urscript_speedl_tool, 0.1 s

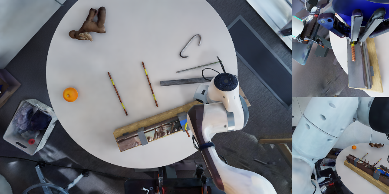R 289 936 -197, 17 87 -47, -30 50 81, 8. Camera 1100, -1 99 -13, 100 1 0

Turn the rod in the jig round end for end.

speedl(in_tool([0.000, 0.004, 0.016, 0.00, 0.00, 0.00]), a=5)
rq_move(254)
